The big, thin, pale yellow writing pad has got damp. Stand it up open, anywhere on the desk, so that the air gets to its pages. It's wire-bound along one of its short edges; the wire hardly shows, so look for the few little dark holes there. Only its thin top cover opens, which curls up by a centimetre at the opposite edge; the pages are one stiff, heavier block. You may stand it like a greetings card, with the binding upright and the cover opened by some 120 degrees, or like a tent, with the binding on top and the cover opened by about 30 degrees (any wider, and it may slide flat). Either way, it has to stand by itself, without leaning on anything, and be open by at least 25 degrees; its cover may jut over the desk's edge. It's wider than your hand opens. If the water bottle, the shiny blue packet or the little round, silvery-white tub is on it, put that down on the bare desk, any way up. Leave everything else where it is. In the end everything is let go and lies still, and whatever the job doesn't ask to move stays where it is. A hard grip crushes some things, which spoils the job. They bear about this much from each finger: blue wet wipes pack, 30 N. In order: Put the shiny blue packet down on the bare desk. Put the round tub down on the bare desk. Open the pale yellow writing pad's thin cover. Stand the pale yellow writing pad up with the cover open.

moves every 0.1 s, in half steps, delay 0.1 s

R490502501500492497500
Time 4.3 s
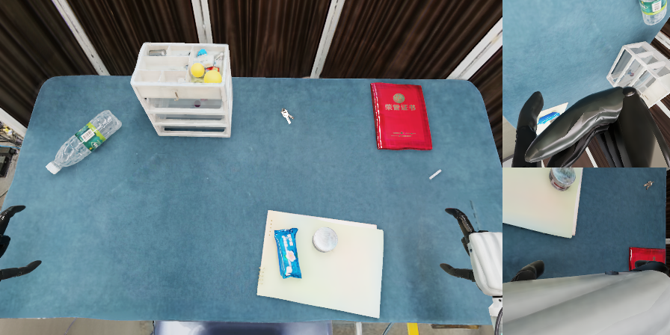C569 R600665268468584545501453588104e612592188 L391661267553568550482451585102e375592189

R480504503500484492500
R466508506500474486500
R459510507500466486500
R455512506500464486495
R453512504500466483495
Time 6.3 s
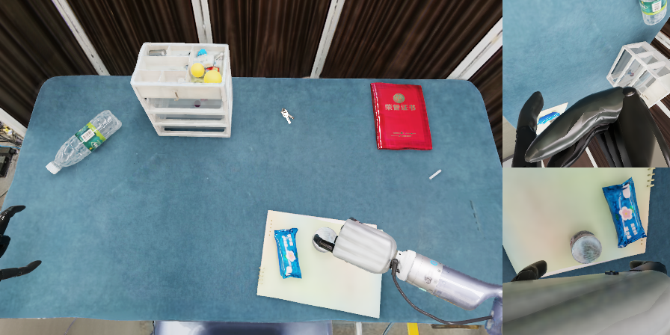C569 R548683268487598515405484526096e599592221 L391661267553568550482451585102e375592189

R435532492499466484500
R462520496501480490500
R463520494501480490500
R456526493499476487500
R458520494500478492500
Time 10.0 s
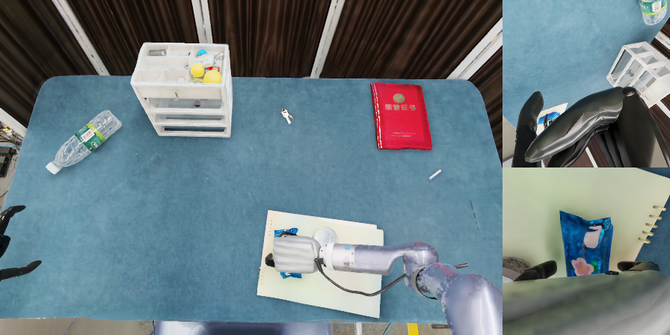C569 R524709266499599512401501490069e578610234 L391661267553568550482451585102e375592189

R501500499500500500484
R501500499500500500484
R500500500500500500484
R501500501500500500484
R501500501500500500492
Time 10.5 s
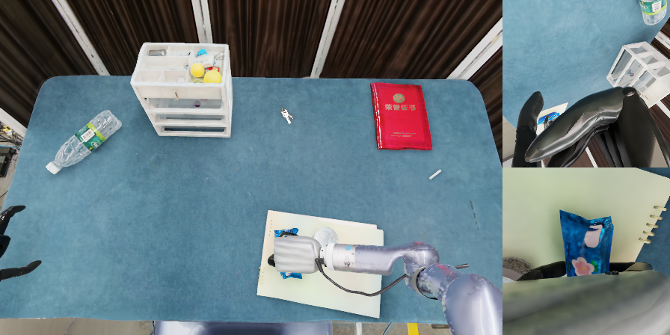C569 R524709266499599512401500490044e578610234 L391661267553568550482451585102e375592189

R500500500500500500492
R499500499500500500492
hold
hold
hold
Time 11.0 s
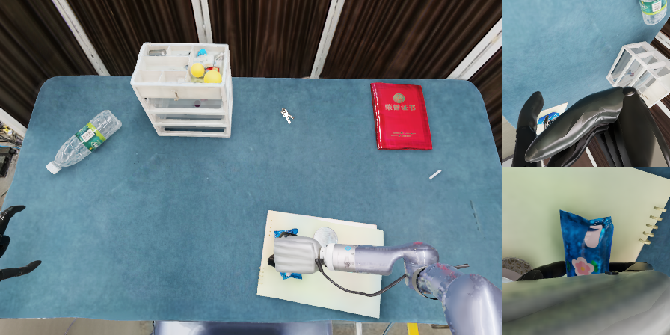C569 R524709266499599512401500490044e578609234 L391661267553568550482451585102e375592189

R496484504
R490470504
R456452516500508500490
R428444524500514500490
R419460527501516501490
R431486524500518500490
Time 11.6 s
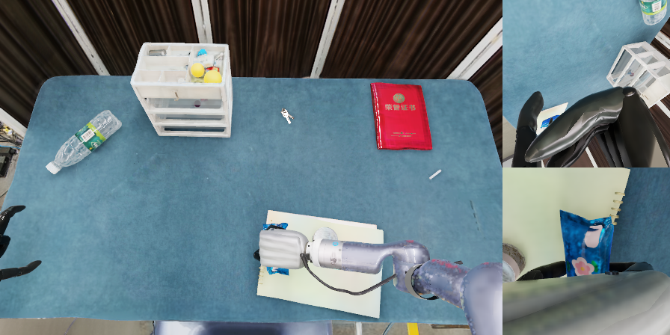C569 R512699270500599513400500498044e577601237 L391661267553568550482451585102e375592189

R434496518499518499490
R455496508499510501490
R455508508499508501490
R445520516499512499490
R436518513497512503490
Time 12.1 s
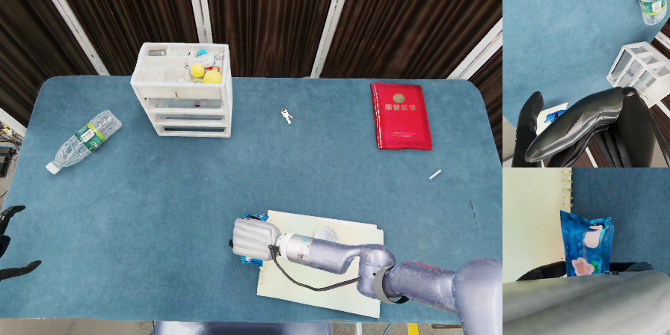C569 R500700274503599513400502508044e574602239 L391661267553568550482451585102e375592189

R455512508499508501490
R469518506500506500490
R473522504
R479522501
R482516501
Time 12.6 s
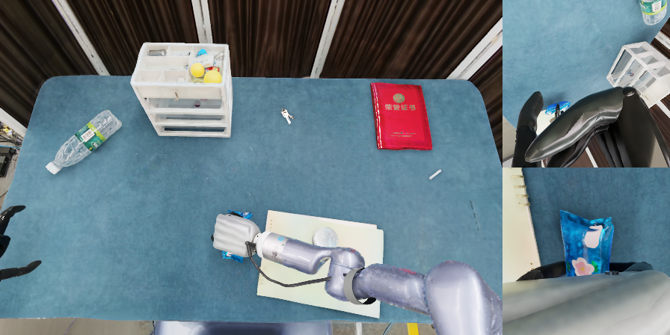C569 R491705277503599512401501514044e568610238 L391661267553568550482451585102e375592189

R483514500499500501490
R487510499
R490510499
R492512500
R492512497
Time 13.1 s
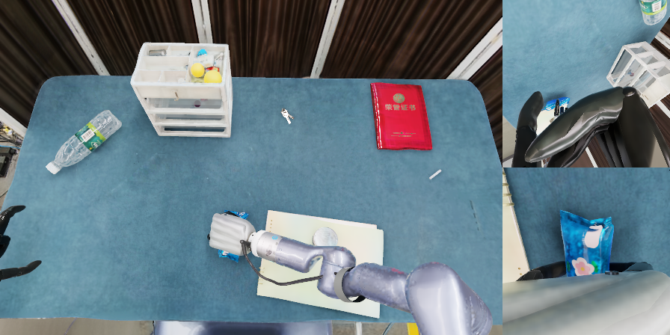C569 R488708277503599512401501515044e565613238 L391661267553568550482451585102e375592189

R492512497
R494506497500500500540
R496502496500500500540
R497500497499500501527
R499502499499500501512
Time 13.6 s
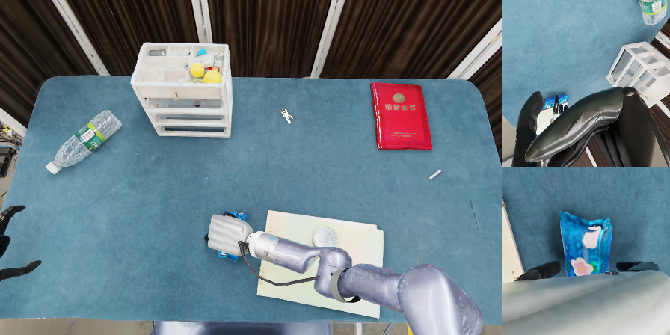C569 R488710277503599512401501515073e563615238 L391661267553568550482451585102e375592189

R499500499500500500507
R496500496
hold
hold
hold
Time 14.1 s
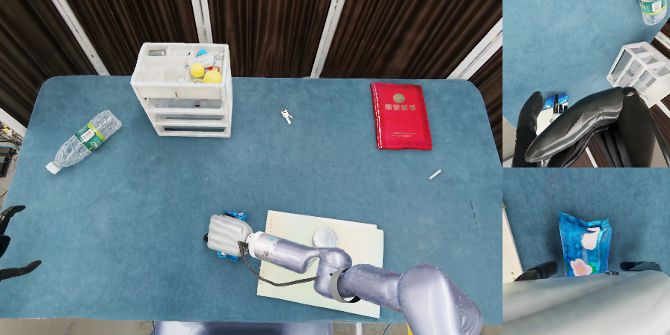C569 R487710277502599512401501515076e564614238 L391661267553568550482451585102e375592189

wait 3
R504472501
R507444501500502500500
R520420511501508501500
R530412513499512501500
R551446517499518501505
R568482520499522501505
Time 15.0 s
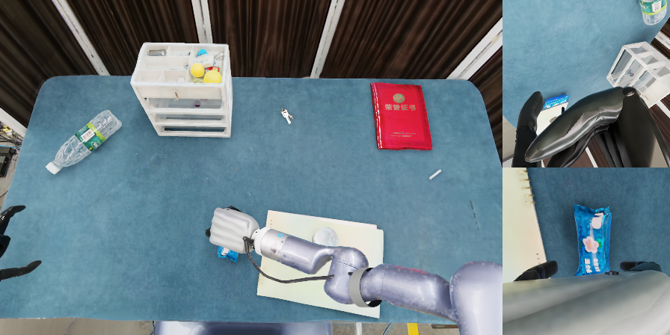C569 R492694278502599512402500520076e575605237 L391661267553568550482451585102e375592189

R576502514497524500500
R545496514499514501500
R545498503497514503505
R561494504503514500505
R575496501499520501500
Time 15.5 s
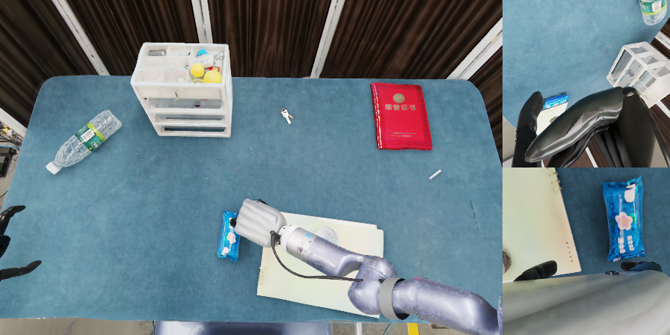C569 R509694280503599510407500537078e587605230 L391661267553568550482451585102e375592189

R548494506501512501500
R547498499500512500505
R561496496500514500505
R574498494499518501500
R548496497501510501500
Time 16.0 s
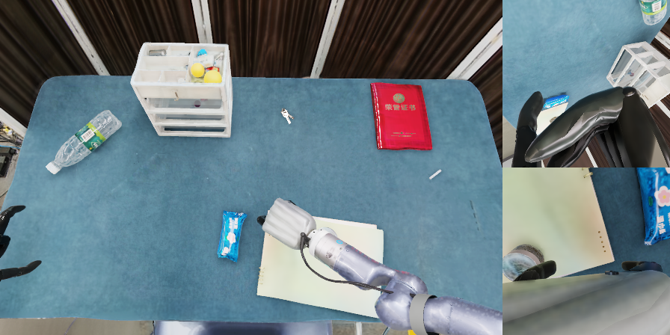C569 R524693280504600509413499549080e595604222 L391661267553568550482451585102e375592189

R545500492501510501500
R559500489503512500500
R569504487500514500500
R547500493500510500500
R535504493501506499500
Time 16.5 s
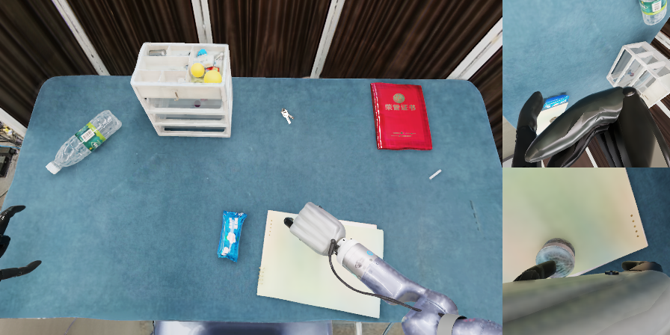C569 R536694277504600508418498557080e601602216 L391661267553568550482451585102e375592189

R531508489
R534510489500504500500
R527508493
R521506496501502499500
R517504497
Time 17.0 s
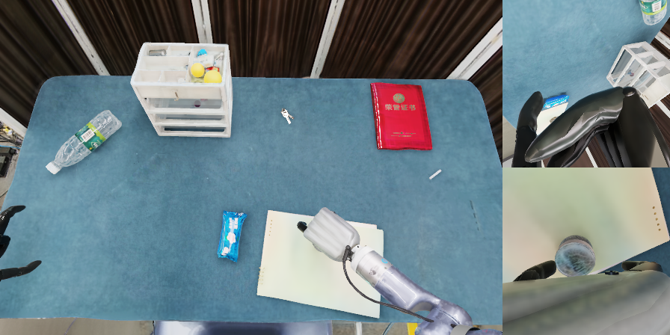C569 R543696274503600508420498560080e603602212 L391661267553568550482451585102e375592189

R516502499501502499500
R514502497
R516504496501502501500
R517504497
R510502499
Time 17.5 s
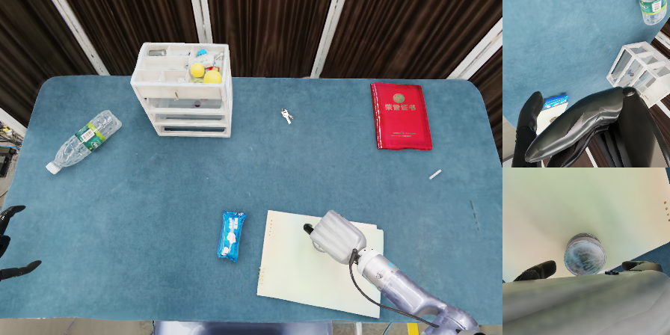C569 R547697273503600508421498562080e603602211 L391661267553568550482451585102e375592189

hold
hold
hold
R501510501
R501522501
R497530500
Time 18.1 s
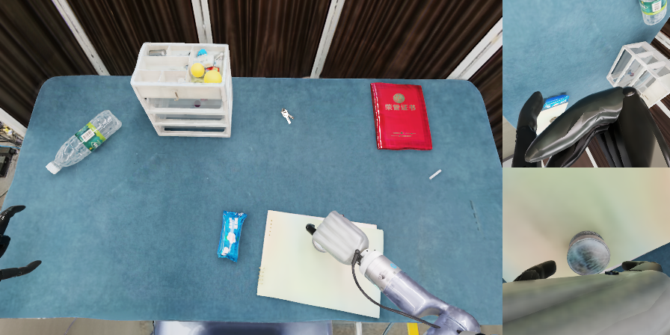C569 R548699273504600508421498562080e603603211 L391661267553568550482451585102e375592189

R496528501
R496524501
R496518501
R496516501
R499514501
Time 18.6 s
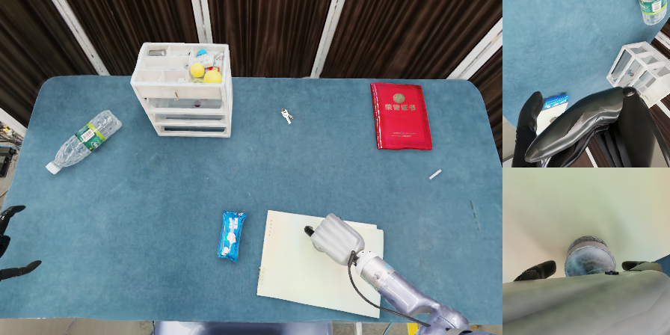C569 R548705274504600508421498562080e601608212 L391661267553568550482451585102e375592189

R497514500
R496514501
R496512501
R497506500500500500492
R497502500500500500492
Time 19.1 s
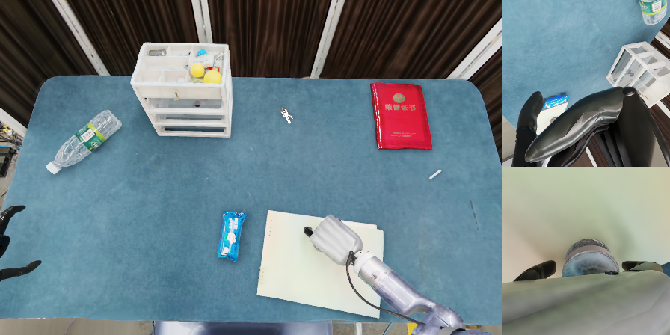C569 R548709274504600508421498562080e599611213 L391661267553568550482451585102e375592189

R497500500500500500484
R499500501500500500484
R499500501500500500484
R497500500500500500484
R497500500500500500484
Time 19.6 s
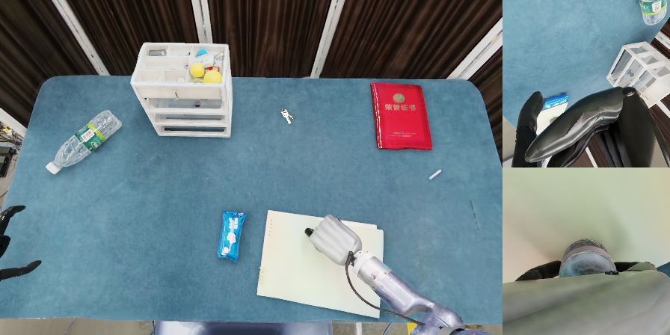C569 R548709274504600508421498562056e599611213 L391661267553568550482451585102e375592189

R500500500500500500484
R500500500500500500492
R500500500500500500492
R500500500500500500492
hold
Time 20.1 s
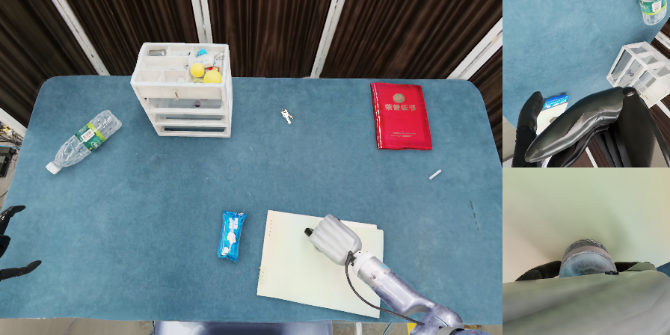C569 R548709274504600508421498562056e600610212 L391661267553568550482451585102e375592189

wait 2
R506488497
R513476496
R538468490501506499490
R558466482500510500490
R559470480500510500490
R559478480501510499490
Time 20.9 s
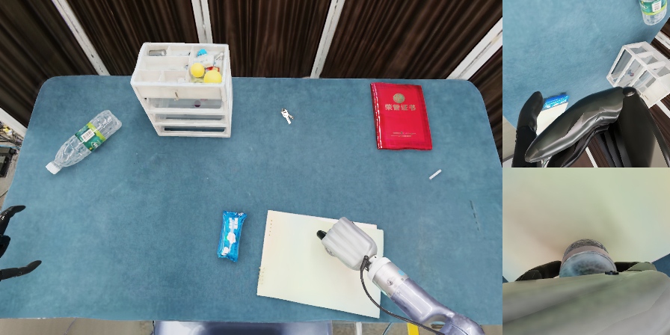C569 R556702271504600508424498565056e604604209 L391661267553568550482451585102e375592189

R564484476501512499490
R568486475500514500490
R566490476500514500490
R566494476501512499490
R568498475501512499490
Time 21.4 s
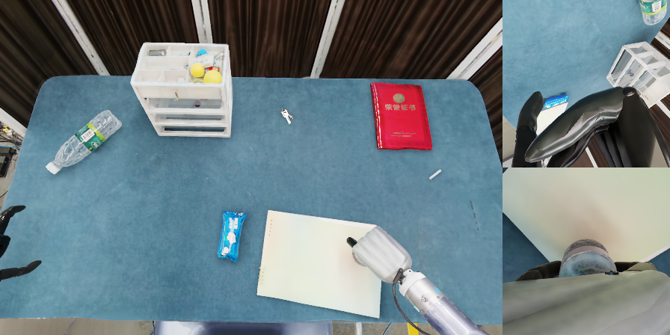C569 R572699264505600507432498573056e608599201 L391661267553568550482451585102e375592189

R568502475501512499490
R568504475500514500490
R566504476500512500490
R566510476501510499490
R562516477501510499490
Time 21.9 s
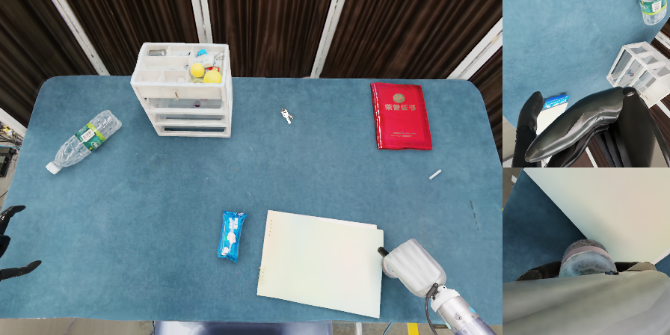C569 R591701257506600506442498581056e610599195 L391661267553568550482451585102e375592189

R549516479500508500490
R534510486
R525512489503502500490
R520514492
R517514492
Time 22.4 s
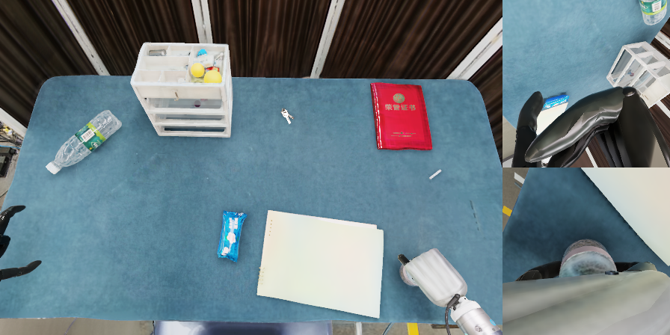C569 R600705254507600507445498584057e609603192 L391661267553568550482451585102e375592189

R514510494
R511510494
R507506496
R504506499
R504510499
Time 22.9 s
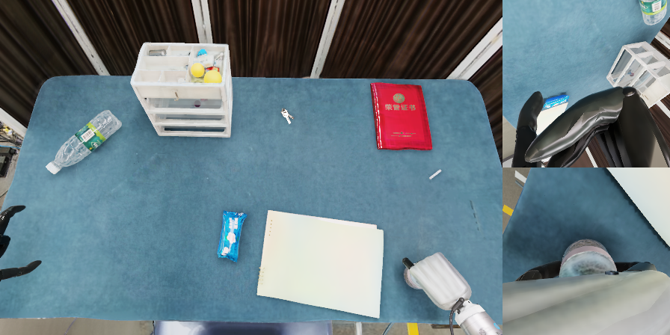C569 R603707252507600507445498584057e608607191 L391661267553568550482451585102e375592189

R506512497
R503510497
R501504499500500500531
R499500499500500500531
R499500499500500500515
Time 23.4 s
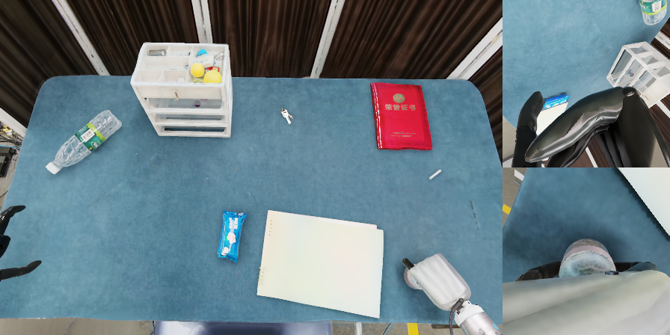C569 R604710252506600507445498584066e607610191 L391661267553568550482451585102e375592189

R501500499500502500506
R503500500500502500505
hold
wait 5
R501484499
R500466497
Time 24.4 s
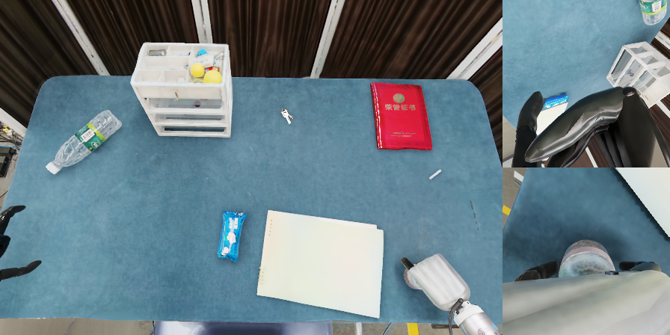C569 R604709252506600507446498584074e608608191 L391661267553568550482451585102e375592189

R499444499
R497430497
R484440479507498499496
R470458459516498496500
R473480465511498500500
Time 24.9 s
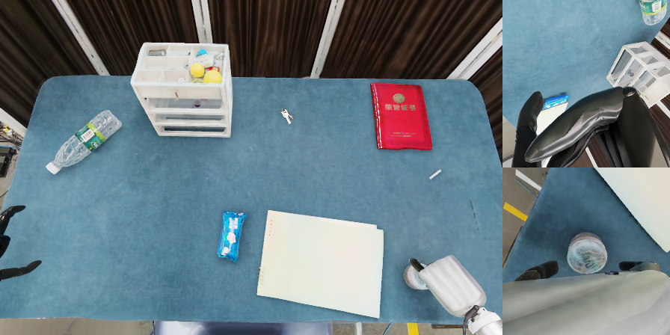C569 R602695249508599511445495583074e611597188 L391661267553568550482451585102e375592189

R466492469513498501494
R453498462520496500494
R443504452520496503500
R443502458520498500492
R438502460520498500492
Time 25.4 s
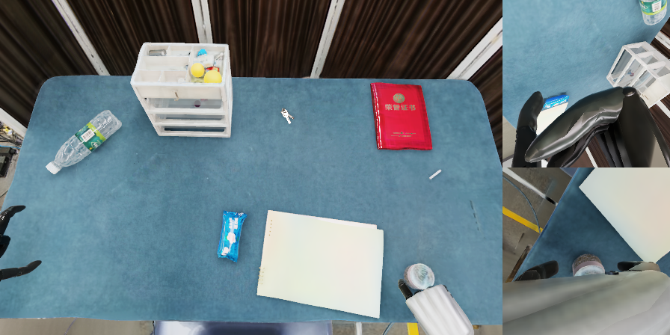C569 R592694239509596526443484580069e610603177 L391661267553568550482451585102e375592189

R438502463518498501500
R439512467518498501500
R438518472518496501500
R441518475517496500500
R462510484510498501500
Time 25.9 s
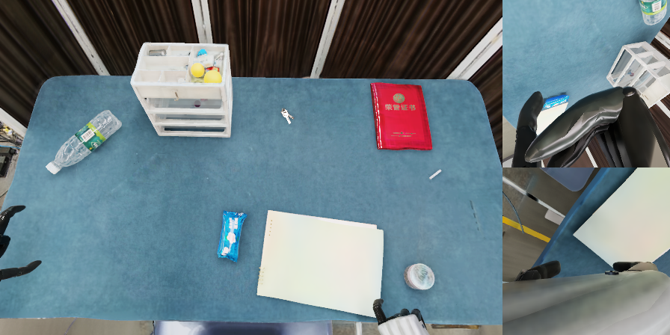C569 R576697230510589544440470574063e602617167 L391661267553568550482451585102e375592189

R475518492506500503500
R483524497
R479524496504498501500
R483520497
R484516499
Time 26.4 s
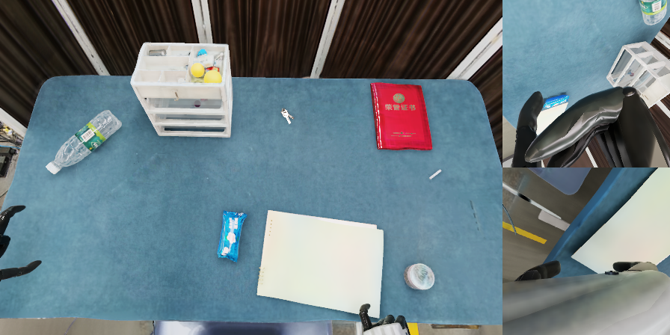C569 R572703229509588547440468573063e597625165 L391661267553568550482451585102e375592189

R487512499
R489512497
R487512499503498500500
R487510499
R487508499
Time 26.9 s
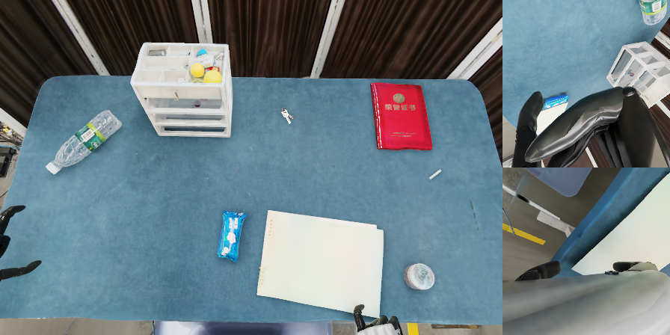C569 R571706228510587547440467573063e593629165 L391661267553568550482451585102e375592189

R493504499
R494500500
R494498500
R494498500
R496498499
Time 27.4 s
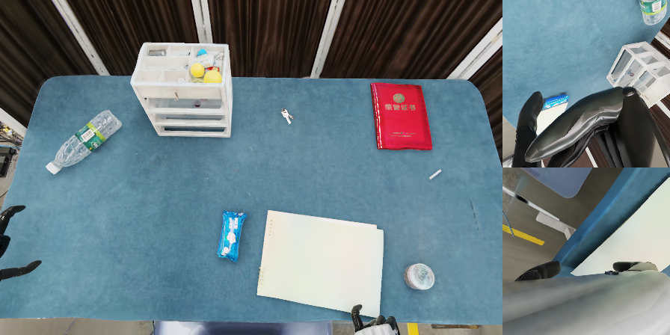C569 R570706228509587548440467572063e592631165 L391661267553568550482451585102e375592189

R496500499
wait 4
R497506500
R494514500
R494514511
R497508523
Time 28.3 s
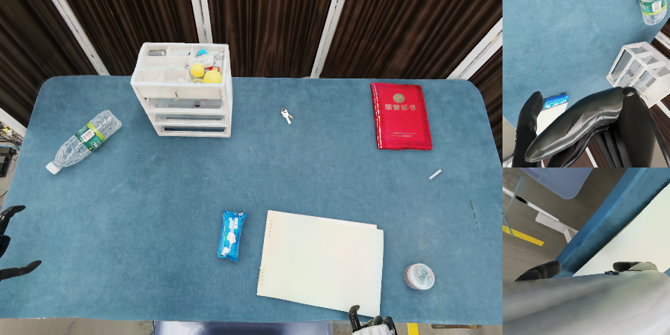C569 R569708228509587548439467572062e591632166 L391661267553568550482451585102e375592189

R504502533
R506498534
R504482524504500499500
R503466514508498497500
R500454506511496494500
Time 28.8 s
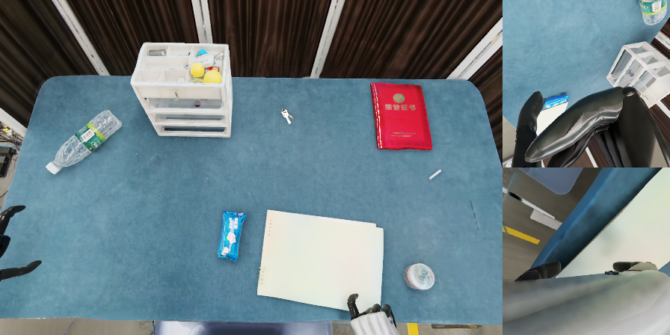C569 R568705235509586551439465571062e593631168 L391661267553568550482451585102e375592189

R497446503513496493500
R486426500520494492494
R479410499525490489494
R467414499530488487493
R462424499531488486500
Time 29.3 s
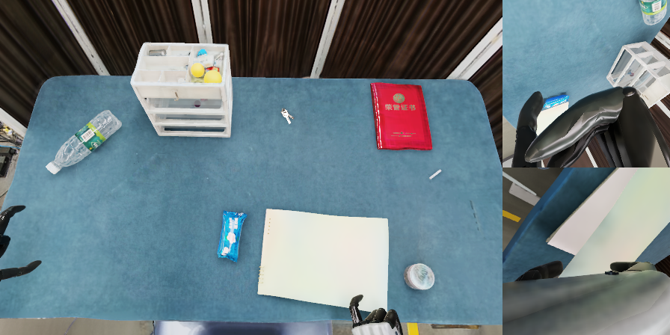C569 R564686235514572568430459558053e597626167 L391661267553568550482451585102e375592189

R449436500530488487492
R445446501530488487494
R441456503533488487492
R438462506533488487494
R460478506518492493500
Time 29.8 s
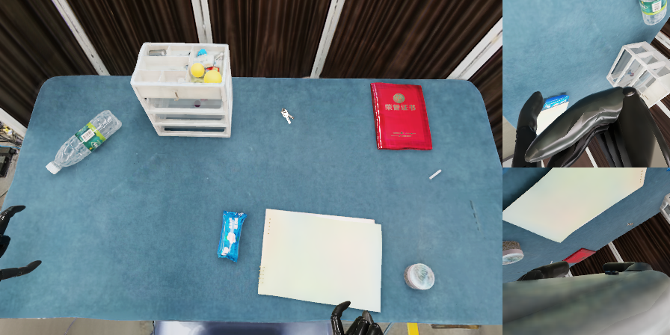C569 R550672235514547587418456537037e595628167 L391661267553568550482451585102e375592189

R459482507517492492493
R445478510527490487493
R456486507517492494500
R458488511518492493494
R451488516523492489494
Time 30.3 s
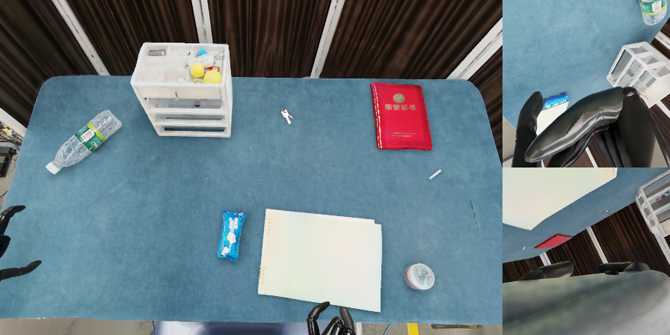C569 R540668237511532594413457525028e591633171 L391661267553568550482451585102e375592189

R453490513518492493500
R465492510511494494500
R467492510508496494500
R470492507507498496500
R475494506506498497500
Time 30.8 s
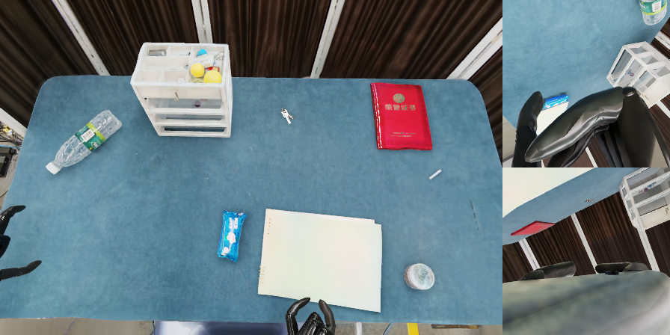C569 R530666240508519598410460515023e588637175 L391661267553568550482451585102e375592189

R480496506504498499500
R483496506504498499500
R484496504
R486496506503498497500
R486496506504498499500
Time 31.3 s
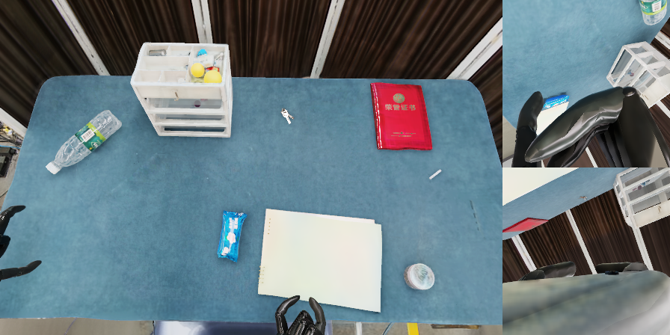C569 R525665240507515599409461513023e586638176 L391661267553568550482451585102e375592189

R489498503
R493498501
hold
hold
hold
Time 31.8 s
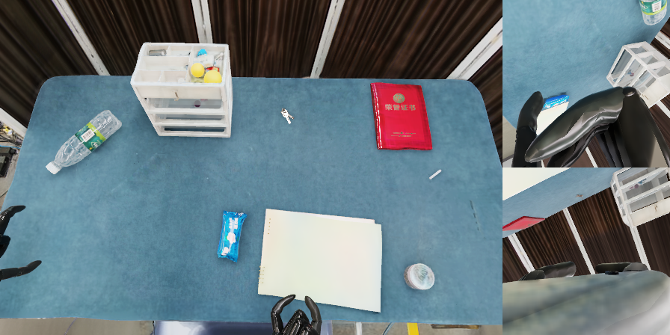C569 R524664241507514599409461512023e586638176 L391661267553568550482451585102e375592189

hold
R510504493494502503500
R518508484487506507500
R533518479477510511505
R542524475472512514505
R549528476470514516508
R551530477470516516507
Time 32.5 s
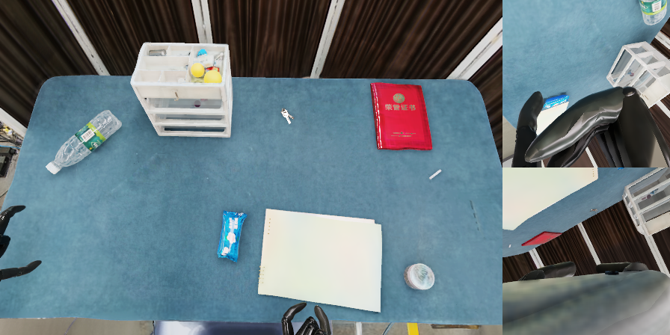C569 R530668236511531594414456525024e588636170 L391661267553568550482451585102e375592189

R554534480472516514510
R555538484472514514509
R558540487472514517512
R559542489472514517511
R538526493484508507507
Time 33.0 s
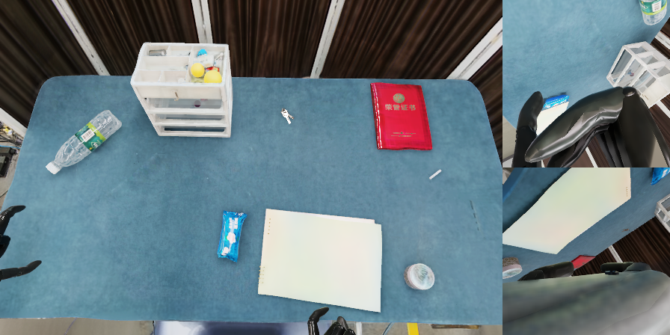C569 R543677232515556581425453547035e590632163 L391661267553568550482451585102e375592189

R537526497483508506511
R547540496476512513511
R541532496483510508507
R540534497484508507509
R548544500477510511509
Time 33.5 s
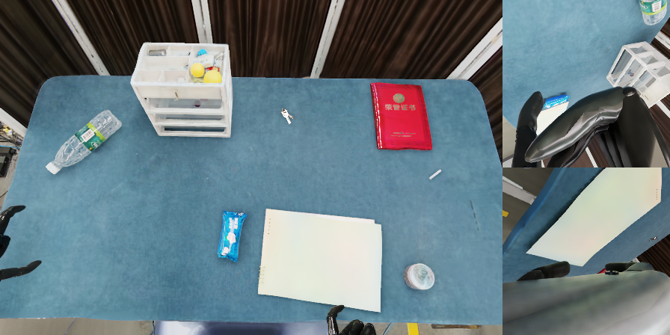C569 R553685231515570570433455560044e592629162 L391661267553568550482451585102e375592189

R544538501482510507506
R540538503483508508500
R542544503480508511500
R544540504482508507500
R533534504489506503500
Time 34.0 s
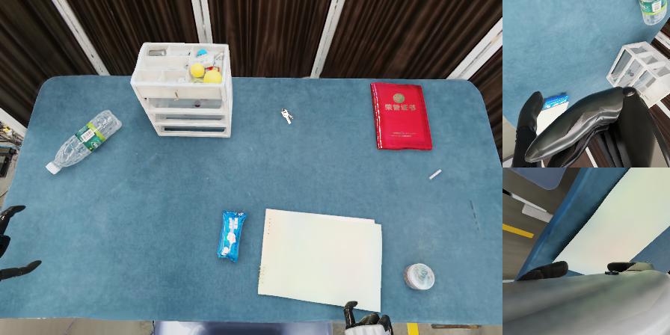C569 R563696232512583555443461572048e594628163 L391661267553568550482451585102e375592189

R525532506494504500500
R517526506496502501500
R513518504
R513514504499502501500
R510512504
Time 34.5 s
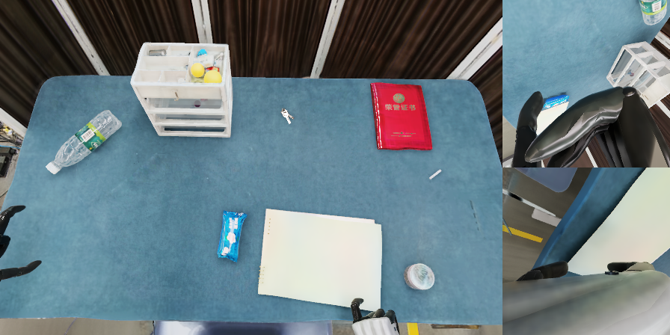C569 R569703233512586550445464575048e593630165 L391661267553568550482451585102e375592189

R510512504499502501500
R508512503
R508512503499502501500
R506508503
R506502503
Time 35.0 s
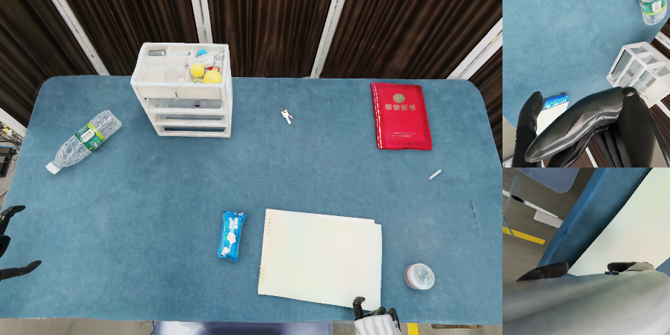C569 R570706233512587549446465576048e591632166 L391661267553568550482451585102e375592189

hold
hold
hold
R503504500
R500508500
R499510501
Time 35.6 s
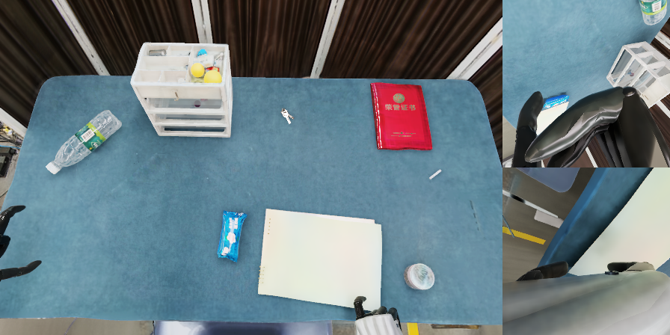C569 R571707233512587549446465577048e590633167 L391661267553568550482451585102e375592189

R499512501
R500510500
R500510500
R500512500
R499510501
